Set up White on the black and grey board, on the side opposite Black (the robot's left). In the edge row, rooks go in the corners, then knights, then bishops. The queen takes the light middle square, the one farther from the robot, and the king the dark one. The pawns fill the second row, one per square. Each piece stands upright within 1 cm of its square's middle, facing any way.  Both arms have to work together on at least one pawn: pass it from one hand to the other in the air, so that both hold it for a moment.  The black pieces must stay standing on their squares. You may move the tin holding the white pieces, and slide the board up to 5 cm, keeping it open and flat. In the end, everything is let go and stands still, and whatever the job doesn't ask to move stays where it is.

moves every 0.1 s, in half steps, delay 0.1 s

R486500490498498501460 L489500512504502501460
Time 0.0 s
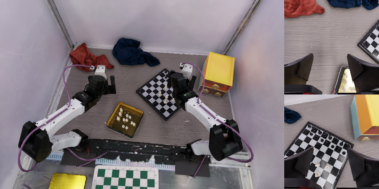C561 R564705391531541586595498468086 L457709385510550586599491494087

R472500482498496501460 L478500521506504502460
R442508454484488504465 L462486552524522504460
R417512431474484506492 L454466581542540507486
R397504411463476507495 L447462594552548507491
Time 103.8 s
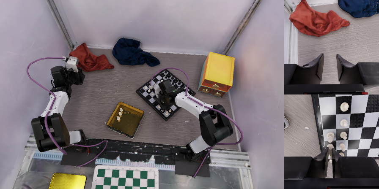C561 R538738362476593529577500564018 L418707402519540589598501478032

hold
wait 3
R498484499
R498468499
R489436495500504500500
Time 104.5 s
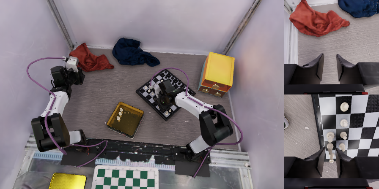C561 R538738362476593529577500564028 L418707402519540589598501478032

R479406493500510500500
R430410490507516506500
R388426479512520509500
R362456466513522512500
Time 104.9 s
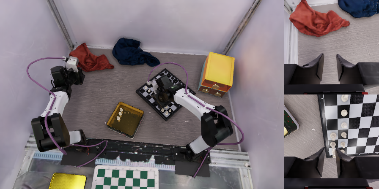C561 R532729362476592531578500562028 L418707402519540589598501478032

R356472467513526512500
R357484479513530512500
R354486489515534512500
R349482492519532513500
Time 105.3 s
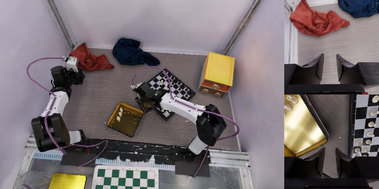C561 R509727354474590535580500560028 L418707402519540589598501478032

R349478492521532514500
R349482492521528514500
R352488490519526513500
R383504496513520512500
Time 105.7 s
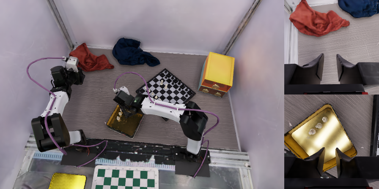C561 R484727350473586543584500554028 L418707402519540589598501478032

R412514498510516509500
R457518505507514504500
R475514510507510504500
R486506513509508506500
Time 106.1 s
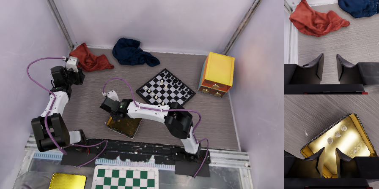C561 R472732347474585545586500550028 L418707402519540589598501478032

R489504512507506506500
R494502509507506504500
R500506506506506502500
R503506503504506499500
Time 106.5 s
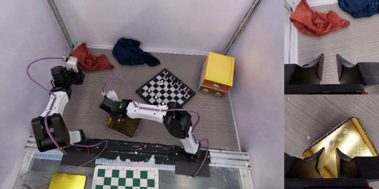C561 R470732349472584547587502550028 L418707402519540589598501478032

R505506503505506497500
R505506503505506497500
R505506503503504497500
R504504501
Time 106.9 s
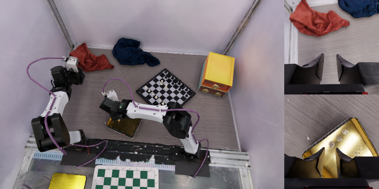C561 R470733349472583548587501549028 L418707402519540589598501478032

R504504499
hold
hold
hold
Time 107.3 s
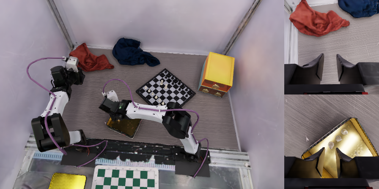C561 R470733349473583549588500548028 L418707402519540589598501478032

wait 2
R502512499
R502524499
R500530500
R493530502501500504500
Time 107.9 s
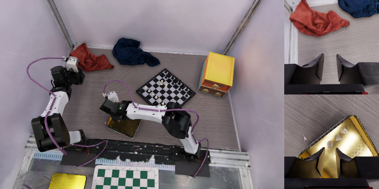C561 R471735349475584549588499548028 L418707402519540589598501478032

R489526503
R491522504501500504500
R489512503
R488504505
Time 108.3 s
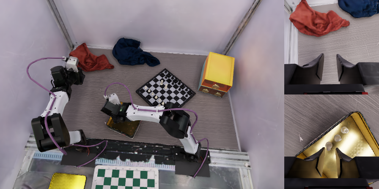C561 R472740348475584548588499548028 L418707402519540589598501478032

R491500504
R491498504
R493498502
R493498502
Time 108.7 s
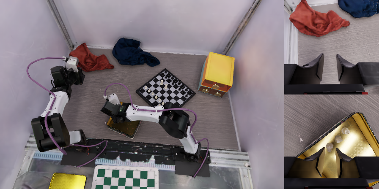C561 R471740349475584549588499548028 L418707402519540589598501478032

R493498502
R496500501
hold
hold
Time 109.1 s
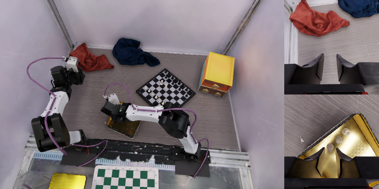C561 R471740349474583549588499548028 L418707402519540589598501478032

hold
hold
hold
R500498500500500500472
R500498500500500500472
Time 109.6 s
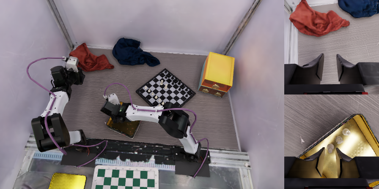C561 R471740349474583549588500547023 L418707402519540589598501478032

R500498500500500500483
R500498500500500500492
R500500500500500500492
R500498500500500500492
R500480500
R500462500
R506420500501502498492
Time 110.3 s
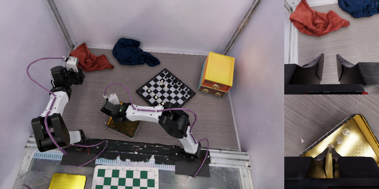C561 R471740349474583549588499547009 L418707402519540589598501478032

R511380499499504496492
R544370530502508501492
R579376560503510505492
R624412586503514503492
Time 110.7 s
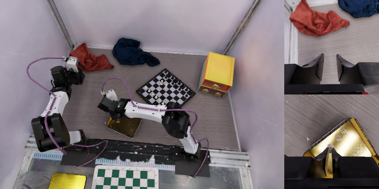C561 R471730350475584549589499546009 L418707402519540589598501478032

R648442607502518501492
R653472604501516498492
R639486594499510498492
R627490593501506502492
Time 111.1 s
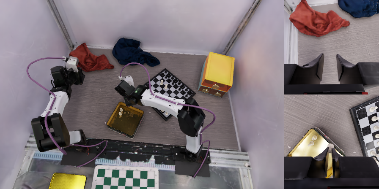C561 R493723367483583552595499532009 L418707402519540589598501478032

R619484597504504507492
R600504586508500508492
R580524575510498509492
R541536542509492506492
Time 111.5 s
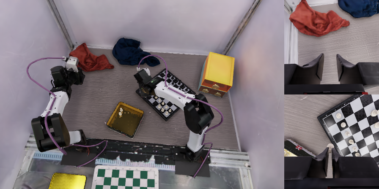C561 R514726382489584553597498523009 L418707402519540589598501478032

R511534521507490506492
R491524512507488506492
R489522510505490505492
R493524504503492505492
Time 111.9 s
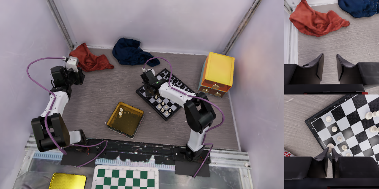C561 R519732385488583554597499523009 L418707402519540589598501478032

R496524501499494502492
R498518501499494502492
R497514503499494502492
R498512501499494502492
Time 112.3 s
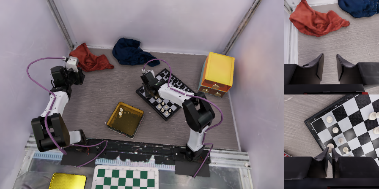C561 R518735385487583554597500523009 L418707402519540589598501478032

R499514498500494500492
R499512498498494499492
R501510498498494499492
R500508500
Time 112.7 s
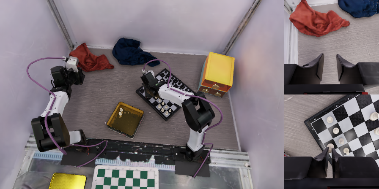C561 R518736385487583554597500524009 L418707402519540589598501478032

R500504500
R500504500500494500492
R499504498
R499504498
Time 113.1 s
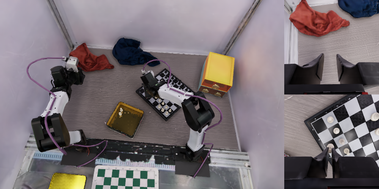C561 R518736385486583554597500525009 L418707402519540589598501478032

hold
hold
hold
hold
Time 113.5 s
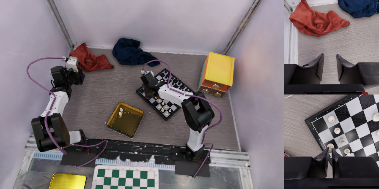C561 R517737385485583554596500527009 L418707402519540589598501478032

hold
R502500501500500500520
R502500501500500500520
R500500500500500500518
hold
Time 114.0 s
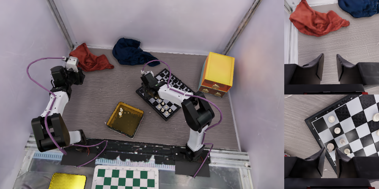C561 R517737385485583554596500527027 L418707402519540589598501478032

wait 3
R502484501
R502468501
R498434493
R493402486500498500500
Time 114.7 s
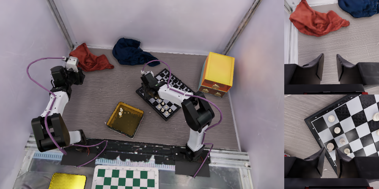C561 R518737384486584553596499527028 L418707402519540589598501478032

R446392469507492504506
R406398449513488507506
R371424423514482508505
R365450413513482507500
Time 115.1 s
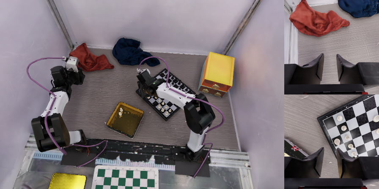C561 R509728380482583553594499534033 L418707402519540589598501478032

R374460422513486507500
R377466431514490508500
R375484439514492508500
R375504439513492507500
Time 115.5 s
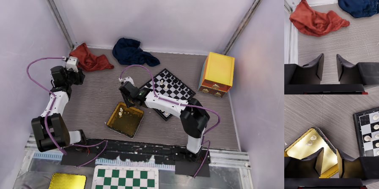C561 R488724364471580553588500548034 L418707402519540589598501478032

R405526459511498507500
R433534480508504508500
R464524505508510508500
R481518516508510508500
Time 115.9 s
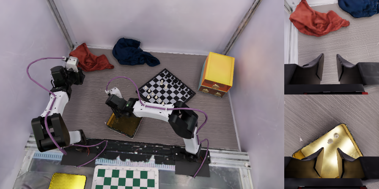C561 R474731354467580551583499555034 L418707402519540589598501478032

R494514515507510506500
R501518511505510503500
R504512509504510501500
R502508509504510501500
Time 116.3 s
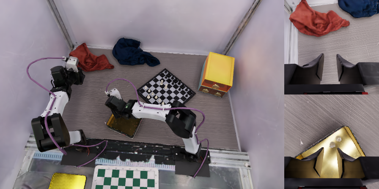C561 R472734355466578552584501554034 L418707402519540589598501478032

R503502511504508501500
R503500511504508501500
R504500509504508501500
R504500507504508499500
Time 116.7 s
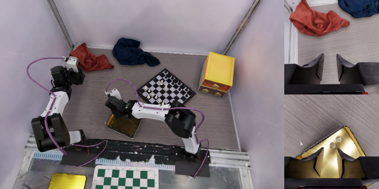C561 R472735355466578553584501554034 L418707402519540589598501478032

R504500507502508499500
R504502507502506499500
R503500505
hold
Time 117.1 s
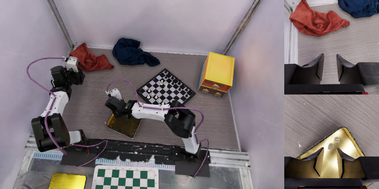C561 R473735356468577555586500551034 L418707402519540589598501478032

hold
hold
hold
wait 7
R498496499
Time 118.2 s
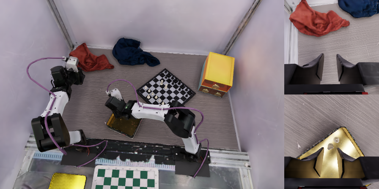C561 R473735356468577555586499550034 L418707402519540589598501478032

R498496499
R498496501
R496496501
R496496501
R498506499
R500518500
R500524500
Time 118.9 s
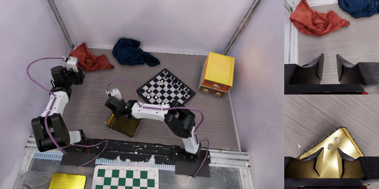C561 R473735356468577555586499550034 L418707402519540589598501478032

R498530501
R501538498
R505544497
R507540496
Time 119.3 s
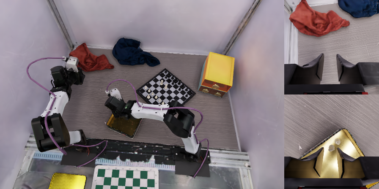C561 R472736357467576556586500550034 L418707402519540589598501478032

R507534496
R507528496
R507526496
R510526494
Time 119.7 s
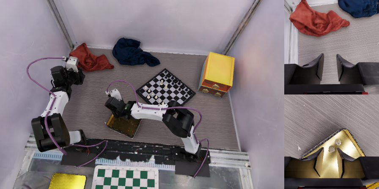C561 R472737357467576556586500550034 L418707402519540589598501478032

R510528494
R508524494
R503516497
R501506498
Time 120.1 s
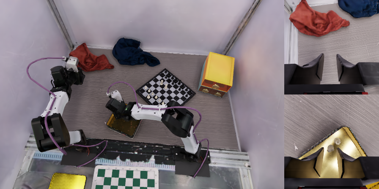C561 R473740356468577555586499550034 L418707402519540589598501478032

R498498499
hold
hold
hold
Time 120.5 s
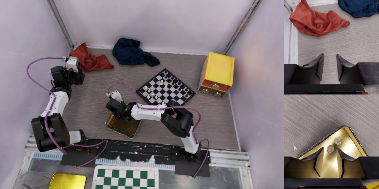C561 R473741356468577555586499550034 L418707402519540589598501478032

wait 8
R500498500500500500466
R500498500500500500466
R500498500500500500478
R500498500500500500485
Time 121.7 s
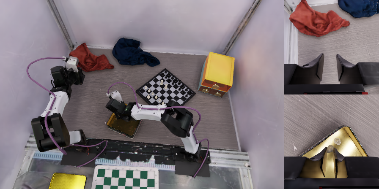C561 R473741356468577555586499550016 L418707402519540589598501478032

R500498500500500500485
R500498500500500500485
R500480500
R500464500
R506428500498496499490
R511392499497492497490
R532372529499486502490
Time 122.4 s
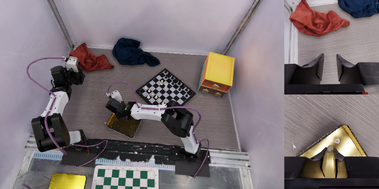C561 R474739355470579554586498551016 L418707402519540589598501478032

R555368558504482507490
R591406588505482505490
R610446601504480501490
R616486594503476497490
